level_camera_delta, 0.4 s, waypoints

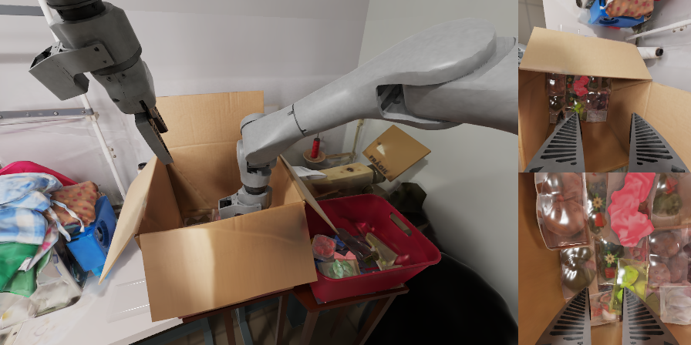R -11 550 428, -1 100 4, -16 -4 99, 56. L -205 189 417, 5 91 40, -35 -36 86, 86. Base. Camera 662, 0 53 84, 100 -1 0

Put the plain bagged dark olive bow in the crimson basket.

R495514467479492496520 L500500500500500500501 B500500500
